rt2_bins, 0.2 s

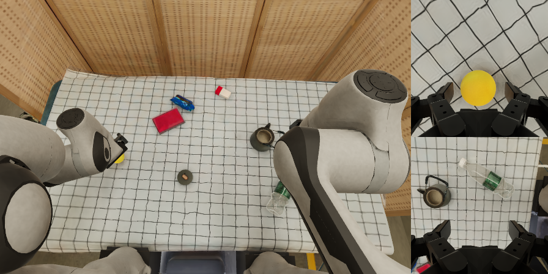R 325 -250 293, -2 0 -100, -100 -1 2, 85. L 390 333 35, 0 0 -100, -79 61 0, 74. Camera 140 -12 874, 38 0 -93, 3 -100 1

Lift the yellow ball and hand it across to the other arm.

0 128 128 128 128 128 128 0 128 128 128 128 128 128 33
